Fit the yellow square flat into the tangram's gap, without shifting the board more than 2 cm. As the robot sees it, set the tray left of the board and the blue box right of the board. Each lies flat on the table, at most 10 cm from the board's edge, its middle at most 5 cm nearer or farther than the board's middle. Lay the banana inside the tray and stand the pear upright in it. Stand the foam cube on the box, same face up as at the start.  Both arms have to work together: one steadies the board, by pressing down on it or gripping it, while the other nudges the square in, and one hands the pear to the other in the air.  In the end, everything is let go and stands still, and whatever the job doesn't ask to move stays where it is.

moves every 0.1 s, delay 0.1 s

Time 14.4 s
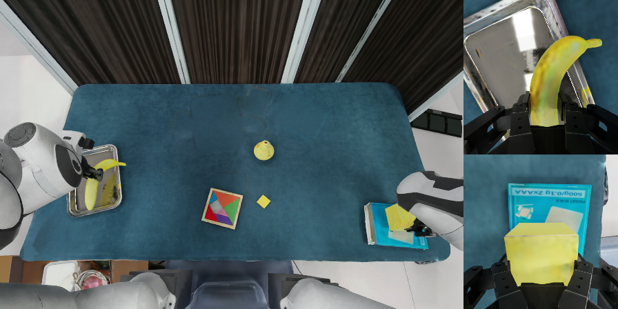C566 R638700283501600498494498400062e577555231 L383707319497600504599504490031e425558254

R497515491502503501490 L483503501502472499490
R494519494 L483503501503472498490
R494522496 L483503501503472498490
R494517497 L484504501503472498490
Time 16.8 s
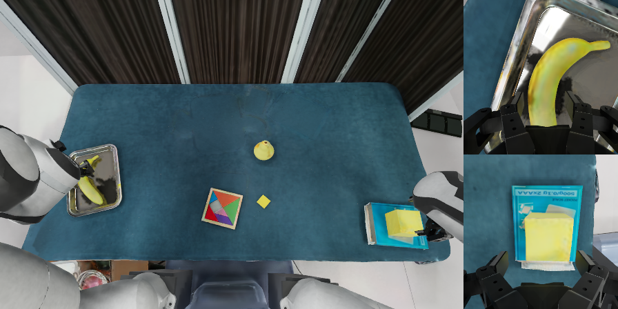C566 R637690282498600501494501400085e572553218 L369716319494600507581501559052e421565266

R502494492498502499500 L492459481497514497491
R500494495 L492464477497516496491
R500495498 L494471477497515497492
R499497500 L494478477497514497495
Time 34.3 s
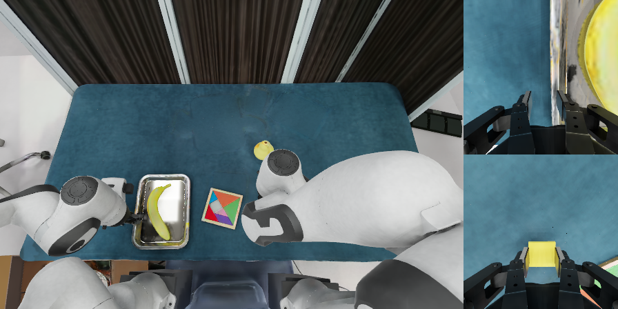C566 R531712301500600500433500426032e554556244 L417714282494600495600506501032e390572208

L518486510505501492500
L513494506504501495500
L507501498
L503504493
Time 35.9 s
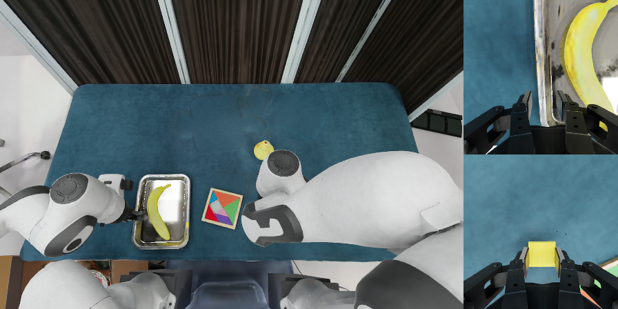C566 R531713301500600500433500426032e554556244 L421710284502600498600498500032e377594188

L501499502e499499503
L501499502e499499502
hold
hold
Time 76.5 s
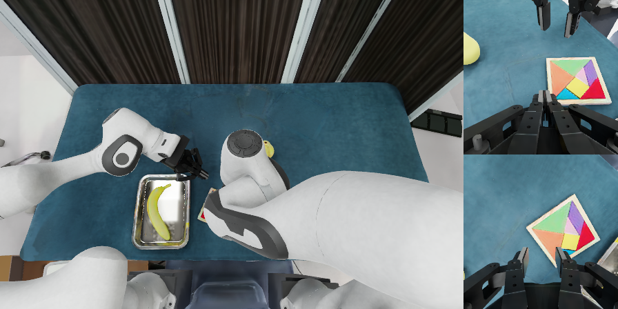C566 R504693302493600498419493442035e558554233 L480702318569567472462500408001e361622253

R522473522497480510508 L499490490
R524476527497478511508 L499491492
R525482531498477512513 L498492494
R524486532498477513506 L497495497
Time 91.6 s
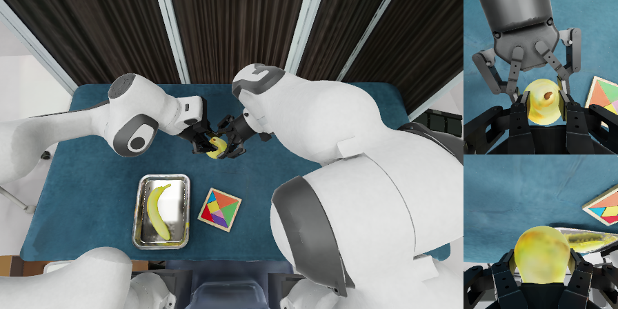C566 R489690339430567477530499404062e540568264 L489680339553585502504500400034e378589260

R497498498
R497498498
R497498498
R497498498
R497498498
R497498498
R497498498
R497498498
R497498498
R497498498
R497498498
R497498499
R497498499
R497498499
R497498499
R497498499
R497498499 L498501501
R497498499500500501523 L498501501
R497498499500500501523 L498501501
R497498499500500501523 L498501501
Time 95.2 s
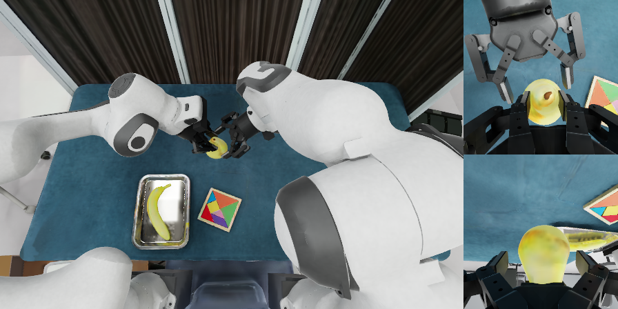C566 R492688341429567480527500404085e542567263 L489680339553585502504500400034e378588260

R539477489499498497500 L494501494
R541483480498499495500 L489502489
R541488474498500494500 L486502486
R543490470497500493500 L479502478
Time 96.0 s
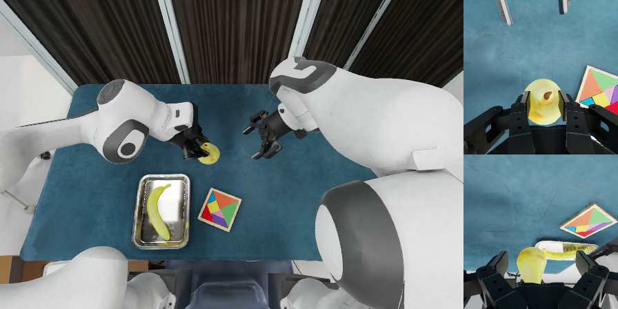C566 R517683337435573481526498403085e551561257 L481681334551586501504499400034e375588252

R538493473499501493500 L477501465
R544494472499501492500 L474500462
R535493475499501493500 L480499468501500497490
R537492475499502494500 L479499467501500496490
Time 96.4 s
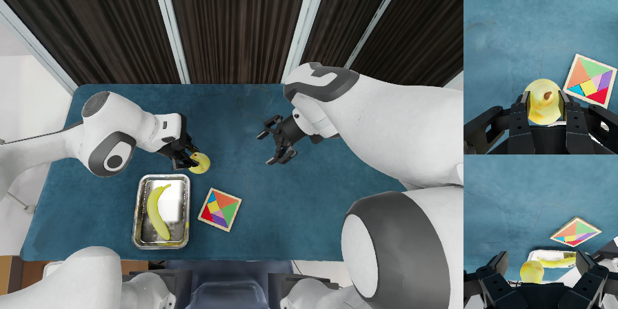C566 R528683332439577481524496403085e556558252 L474682326550586500504498400034e372587241

R538492474499502493500 L478500466502500496490
R543493473499502492500 L476501463502500497490
R535494476500502494500 L481499469502500497490
R535493476500502494500 L480501469503500497490
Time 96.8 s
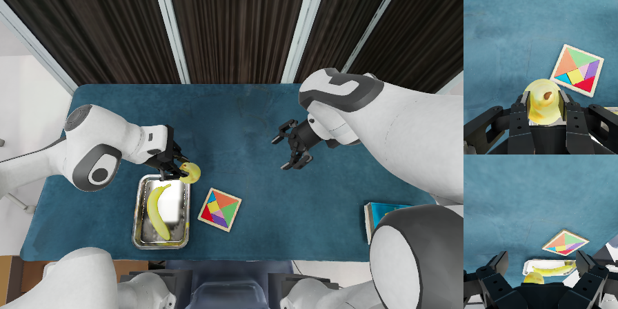C566 R539683328443581482522494403085e561557247 L466684318551586499504497400034e369589229

R537494475500502494500 L480503469503500498490
R542495473500502493500 L477506467504500498490
R534494476500502494500 L482504472504500499490
R535494476500502494500 L484506475504499498490
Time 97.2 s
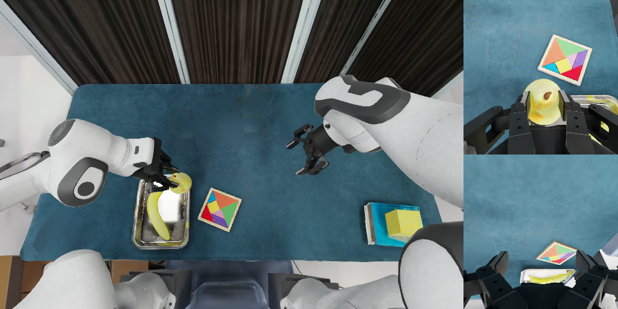C566 R551683323448584483520493402085e565555242 L459686310552585499503496400034e368591217

R536494476500502494500 L486507477504499499490
R540495475501502493500 L486510477504500499490
R532495478501502494500 L490509481503500499490e498525463
R534495477501503494500 L493508484503500499490e497526468
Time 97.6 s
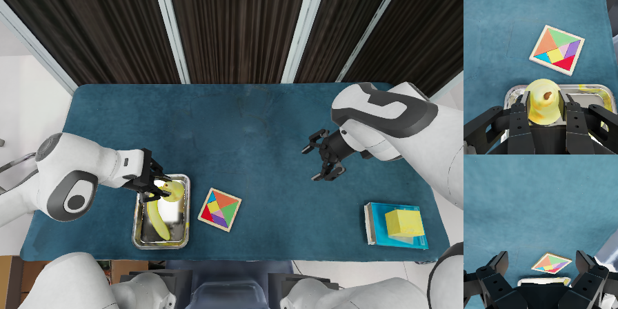C566 R562683319452586484517492402085e569554237 L453689304552585499504497400034e370593207

R535495476501503494500 L497507487503500498490
R540496475501503493500 L498506489504500498490
R532496478501502494500 L499504491504499498490
R533496478501502494500 L500502493504499499490
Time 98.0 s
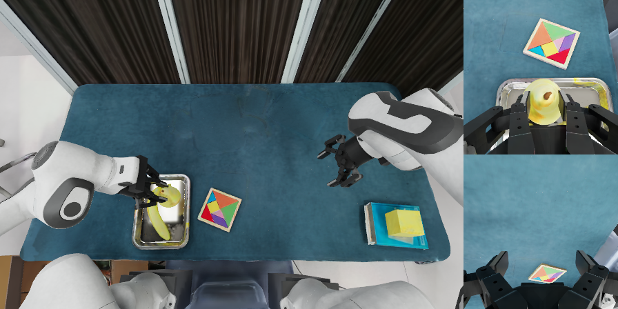C566 R574683314457589486514492401085e573554232 L450692301552585499503497400034e370595202

R534496478501502493500 L502500495503499499490
R539497477501502492500 L503499496503500499490e495524483
R531497480501502494500 L504499497503500499490e493525484
R533496479502503494500 L504499498503499499490
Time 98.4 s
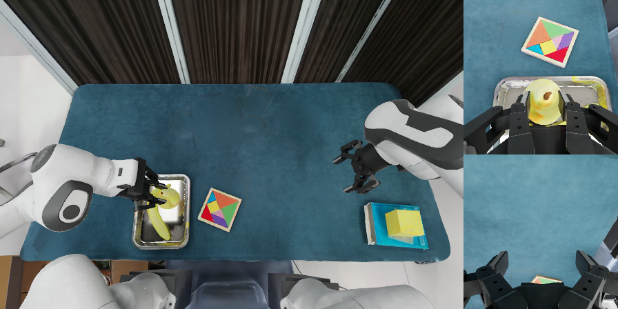C566 R585682310462591487512491401085e575554228 L449692300552585499503497400034e370597200

R535497478502503494500 L504497499503498499490
R540497477502503493500e503500475 L504497499502498499490
R531497480502502494500e502500478 L502498499e497516490
R532497480502502494500 Le497511495
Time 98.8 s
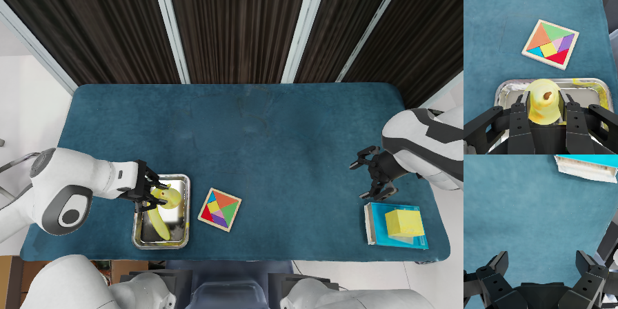C566 R597682305466593489508491401085e576554224 L451692300554584501503500400034e368602197

R533498480502500493500
R538498479502500492500 L499501500
R530498482502499493500 L498502500
R532498481502499494500 L497503500
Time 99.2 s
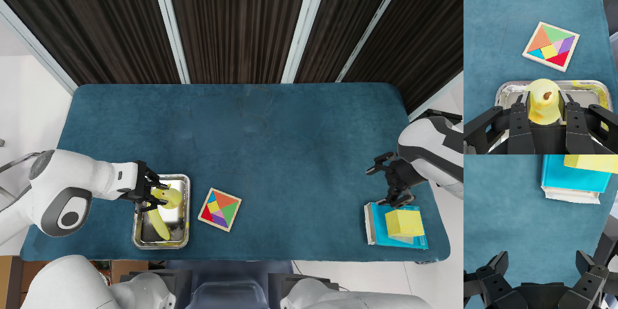C566 R608682301471595490504491400085e576554222 L451691299554584502504500400034e368605195

R535497480503499494500 L497502501e498504501
R541497479503500493500 L498502501e497506501
R534497482503499494500 L498501501
R535497482502499494500 L500500502
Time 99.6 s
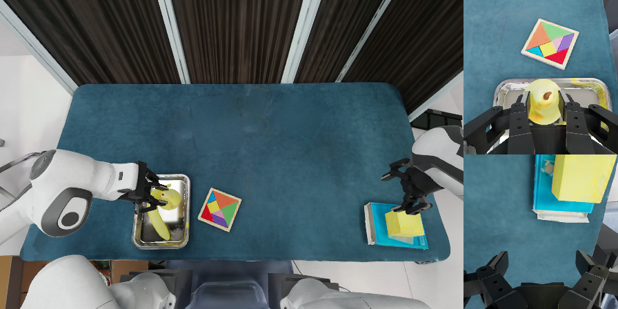C566 R618683296476597492501492400085e576554221 L451692299553585502504499400034e367605195

R537497482502499493500 L500499503
R543498481502499493500 L500499503
R536499484502499494500 L501499502
R538503482501499494500 L501499502e495513499
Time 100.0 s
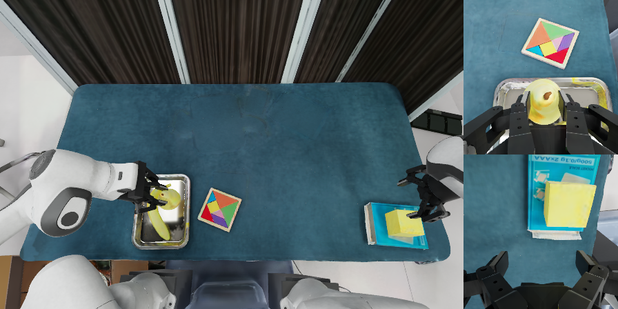C566 R629682292481598495498495400085e577554220 L450692299553585502504499400034e367606195

R541507482500499493500 Le496513499
R546510480500499492500
R539510482498498492500 L502499501
R540513482498499492500
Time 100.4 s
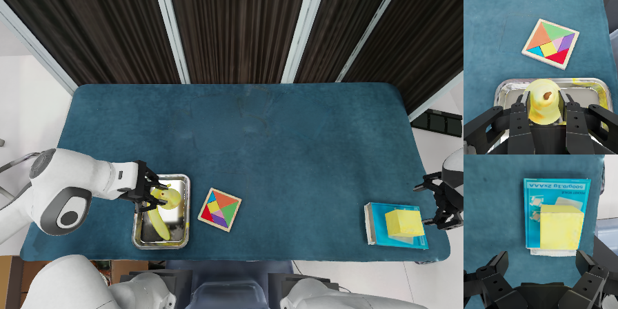C566 R639683288485599499495498400085e578554220 L451692300553585502504499400034e366609195

R541515482498499493500
R545517481498499492500 L498502499
R537515484498499494500 L498502499e499506497
R534516486498499495500 L498501499e499508497
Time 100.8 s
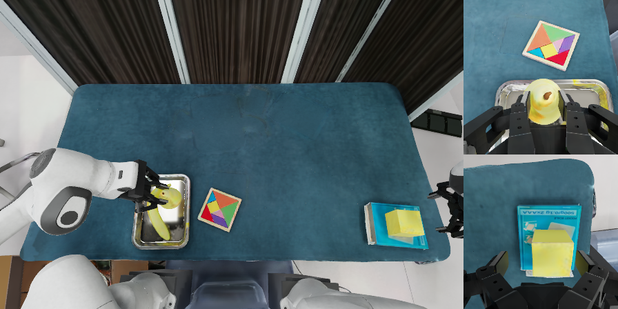C566 R650687283492600500493499400085e579555226 L451692300553585502504500400034e366610195

R529516489499499496500
R527515490499499496500
R525514490499499496500
R522512491498499497500
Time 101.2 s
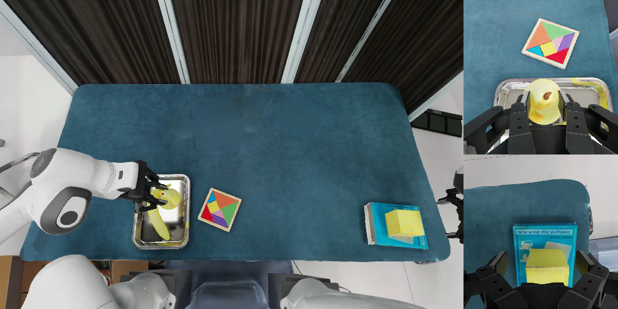C566 R658691280495600500492500400085e580556235 L450692300553585501504499400034e365612195

R516509493499499497500
R513507495 Le499510496
R511506496 Le499511496
R510506497
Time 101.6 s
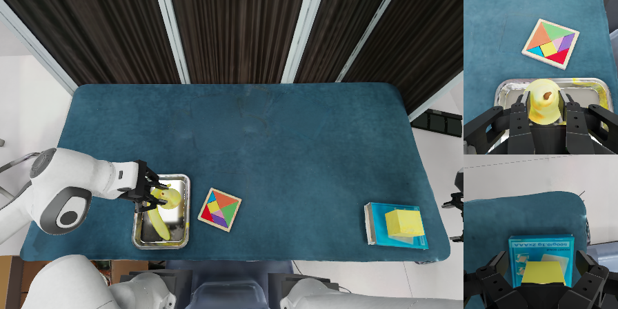C566 R663693278498600500491500400085e581557241 L450692300553585501504499400034e365613195

R511506497500499498500
R511507497
R509507498
R506505499
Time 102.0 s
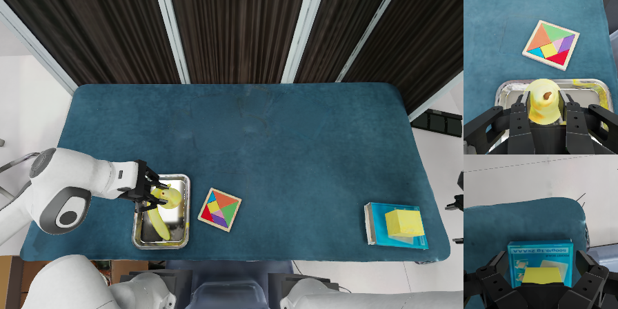C566 R666694277499600501490501401085e581558243 L451691300554584502504500400034e365615194

R504504500 L499501499e500504497
R503503501 Le500504497
R502502501
R501502501
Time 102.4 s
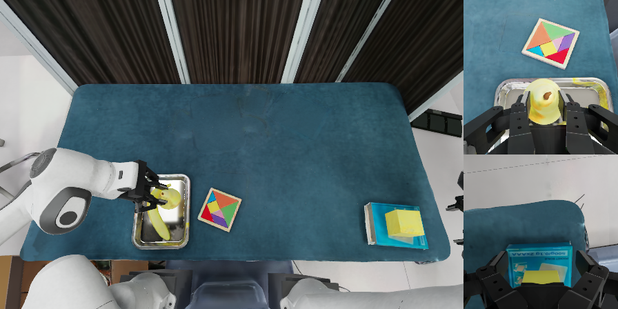C566 R666695277499600500490500401085e581558245 L450692300553585501504499400034e365616194

R501502501
hold
hold
hold
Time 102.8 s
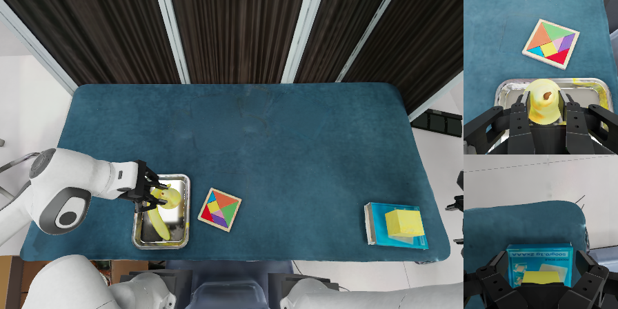C566 R667695277500600500491500400085e582558245 L450692300553585502504499400034e365617194

hold
hold
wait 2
R502510500 L500511499
R503521499 L501522498
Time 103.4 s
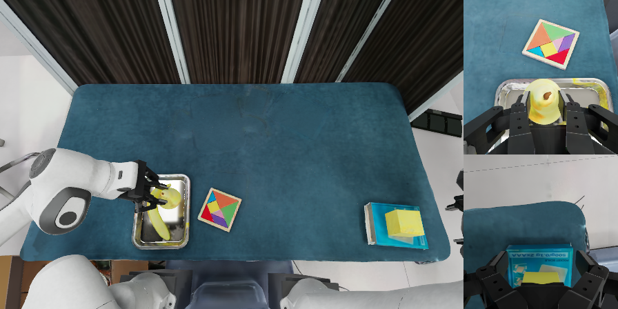C566 R667695277500600500492500400085e582559246 L450692300553585502504500400034e364617194

R506535498 L502527497
R508546496 L504526499
R509546496496500500500 L504521500
R508547497496499500500 L503517502
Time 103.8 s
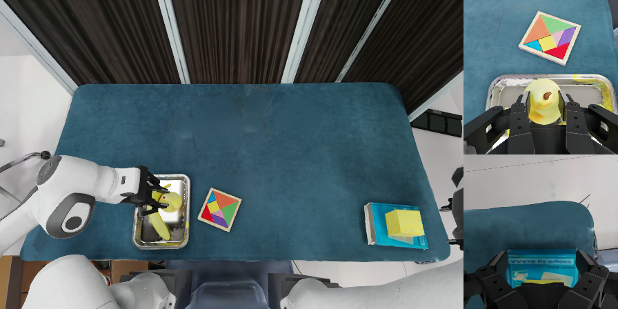C566 R667704277499600503491503400085e585562253 L450699298554584502505499400034e364619194

R507545500497499499500 L500515504
R506537502 L498511505e496494513
R505529502 L497508505e497493511
R505515502 L496507505
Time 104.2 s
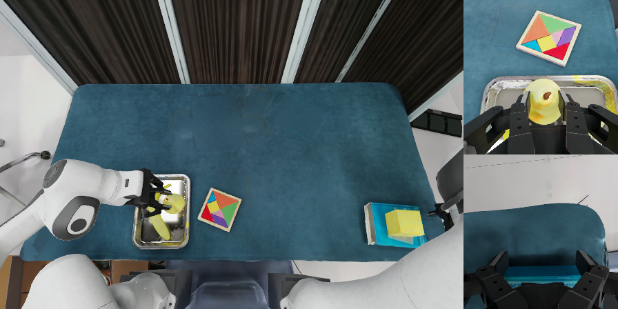C566 R668718276499600499492499400085e591570264 L452701298555584502504499400034e363620195

R506504503 L496507505
R505497504 L496507505500500502540
R504494505 L496507504500500502540
R503494505 L496506504500501502540
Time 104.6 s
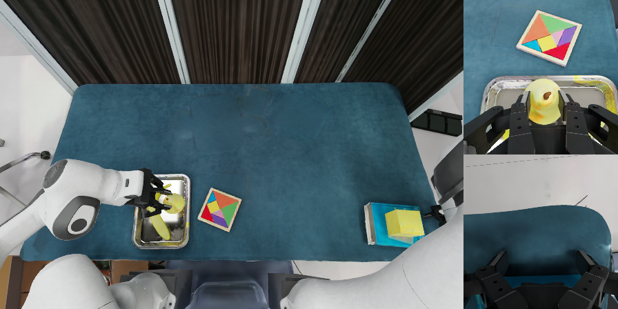C566 R668721276499600498492498400085e593573266 L452702298554584502504499400038e363620195

R502494505 L496505504500501501533
R502495504 L498503503500500501521
R500496503 L499501502500500501509
R499496502
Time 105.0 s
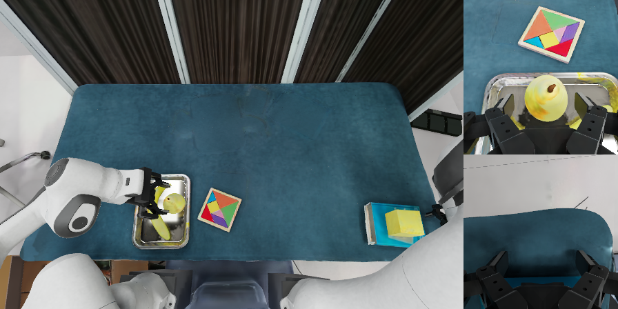C566 R669721276500600499492499400085e593573266 L451703299554584502504500400075e362621197

R498497501 L498501497
R498497501 L498501496
R498498500 L498501496
R497499499 L498500496
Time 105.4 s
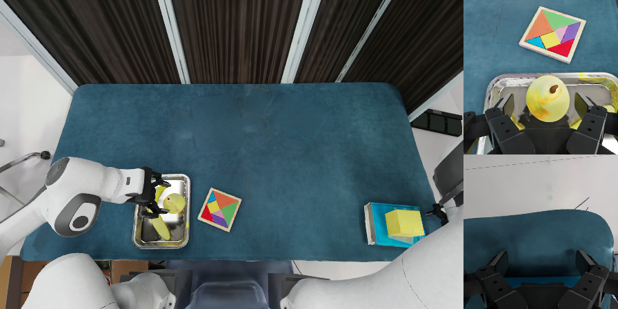C566 R670720277500600499492499400085e593573266 L451703300554584502504500400075e362620198

R497500498 L500499497
R497500498 L501498497
R492500499 L502497497
R488500500 L502497498
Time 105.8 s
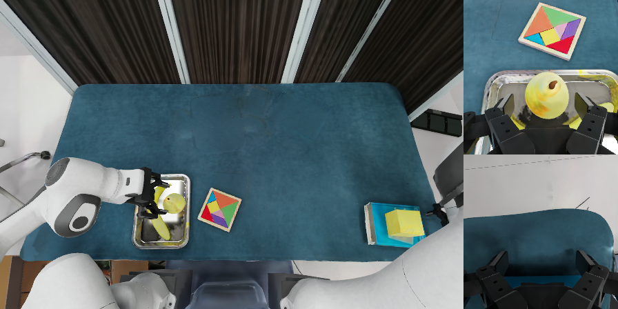C566 R669720277500600500492500400085e593572266 L450704299553585502504499400075e362619198

R484500501 L502497499
R483499502 L501497499
R480499502 L494488499
R477499503500501499500 L488479499
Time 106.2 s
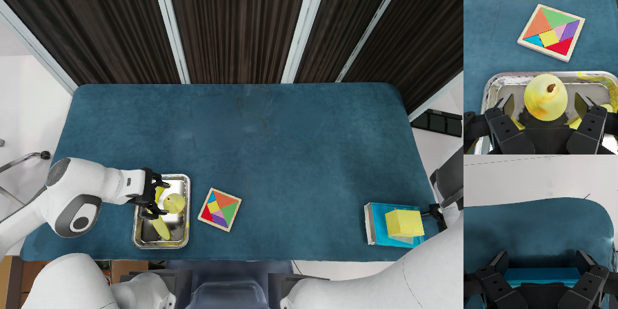C566 R666720277499600500492500400085e592571265 L451703299553585502504499400075e363618197

R474499503500502499500 L483467498e513505469
R472499504499503499500 L481460497e515507465
R472499503499504499500 L483457496
R471499504499504499500 L489452498502503497505
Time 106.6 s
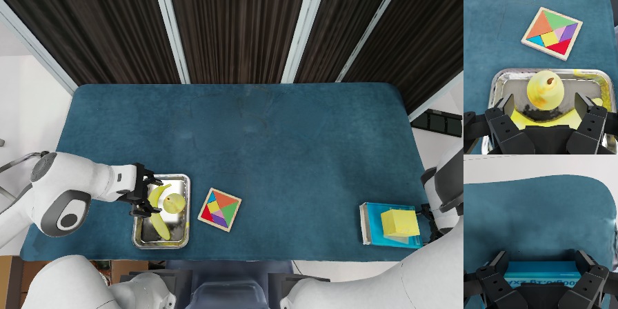C566 R659720277499600500493500400085e589569263 L446695299551586502507498400075e366615192

R470499504499504499500 L495448499502503496505
R469499503499505499500 L499444501503503495505
R476499503500505499500 L501454502503503495500e502521487
R473498503500505499500 L500453503503503495500e501519489
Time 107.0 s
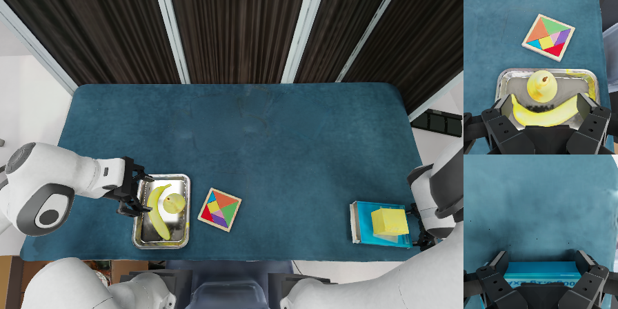C566 R651720278498600500492500400085e586567262 L444683298549587501506498400080e369613187

R470498504500505499500 L498450502502502495500
R471498505499505499500 L496452502502502495500
R464499506499505498500 L494454503503502495505
R459499507499505498500 L494457503503502494505e500514494
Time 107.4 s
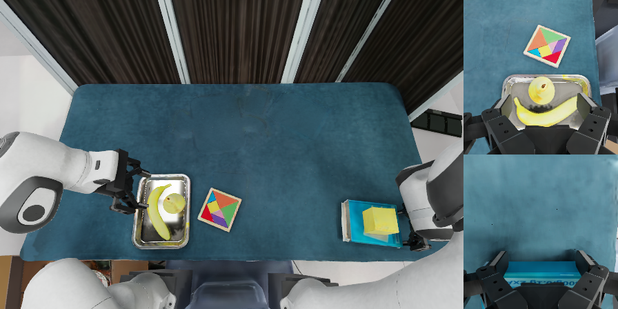C566 R643720278498600500490500401085e583565260 L444672298549587501505498400080e371612185

R454499507500505498500 L496467502502502494500e500513494
R451499507500505499500 L496476501502502495500
R450498507500506499500 L495485500502502495500
R451498508500506499500 L496488499501502495500
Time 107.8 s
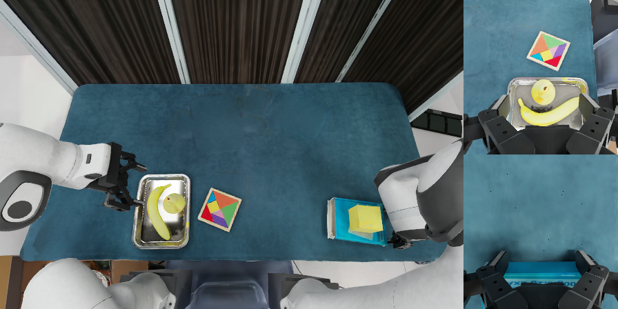C566 R630721279499600499488499401085e578563258 L444666299549587502506499400085e371611184

R451498508500506499500 L496489499501503495500
R451498509500505499500 L496489499501503495500e500509495
R453498509500505499500 L496490500502502496500e500508495
R457498509501504499500 L497492501502501497500
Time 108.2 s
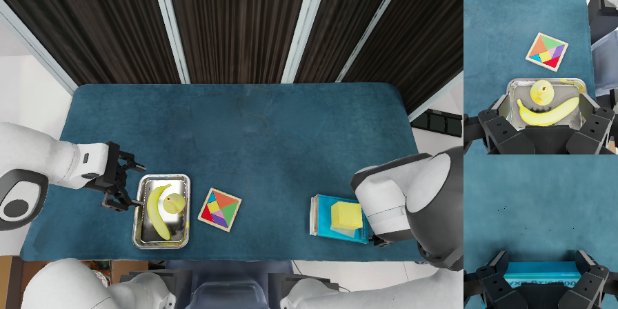C566 R616720281499600499485499401085e573560255 L443665298551586501505498400085e371611184

R466498508501504499500 L499494500
R472498507501504499500 L502496499
R478499506500504499500 L503498500
R481499506500504499500 L502500500
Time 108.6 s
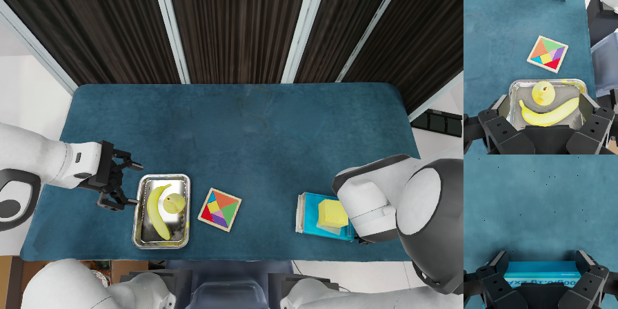C566 R606720283499600499484499401085e570559254 L442663299553585502504500400085e371613183

R482499506500504499500 L502502500
R486499505500504498500 L501502500
R487499505500503498500 L501502500
R488499505500503499500 L501502500
